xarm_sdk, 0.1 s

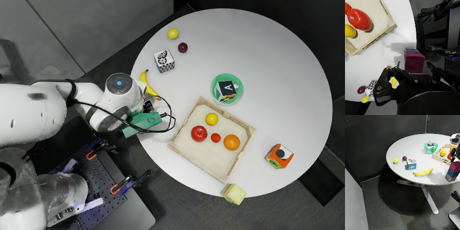R 394 53 142, 0 0 -100, -97 24 0, 87. Camera 340 -255 1063, 18 24 -95, 78 -63 -1
arm.set_servo_cartesian([393.8, 53.0, 141.9, -179.9, 0.3, -104.1])
arm.set_gripper_position(840)

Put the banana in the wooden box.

arm.set_servo_cartesian([392.2, 53.0, 144.0, -179.9, 0.3, -103.9])
arm.set_gripper_position(835)
